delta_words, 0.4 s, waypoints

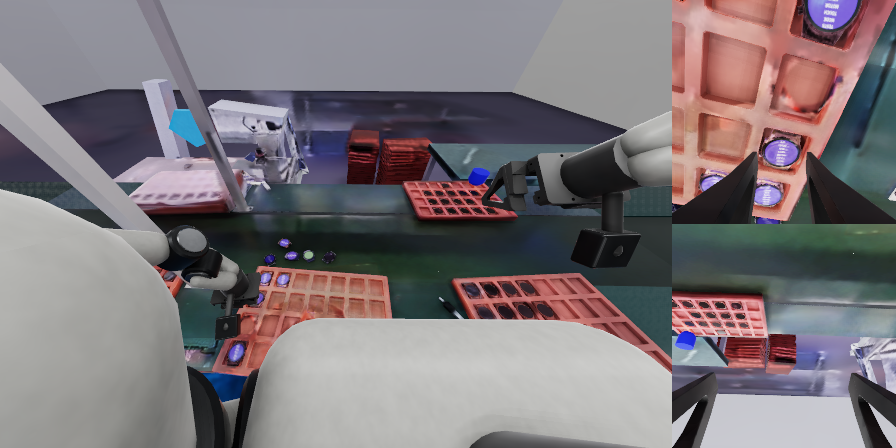R 305 195 255, 0 82 57, -100 2 -3, 89. L -233 512 206, -1 100 -1, -98 -1 -17, 33. Base. Camera 598, 0 71 70, 100 -1 0

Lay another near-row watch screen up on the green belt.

R tipaway 0 open 1 L left 8 near 50 cw 9 close 1 B500500500
